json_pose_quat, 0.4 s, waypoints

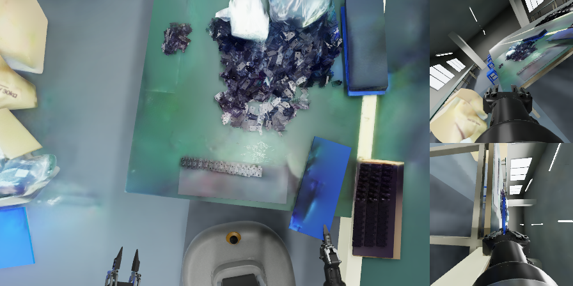R 250 -308 59, 99 -5 -11, 11 -3 99, 7. L 311 300 193, 90 -24 -37, -43 -69 -58, 46. Camera 526 9 1080, 6 -1 -100, -17 -99 0
{"right": {"position": [0.250, -0.308, 0.059], "rotation": [0.477, 0.547, 0.508, 0.464], "gripper": 0.007}, "left": {"position": [0.311, 0.300, 0.193], "rotation": [0.115, -0.737, 0.375, -0.550], "gripper": 0.046}}

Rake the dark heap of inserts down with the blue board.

{"right": {"position": [0.277, -0.296, 0.146], "rotation": [0.436, 0.468, 0.558, 0.529], "gripper": 0.001}, "left": {"position": [0.309, 0.293, 0.199], "rotation": [0.228, -0.606, 0.505, -0.570]}}
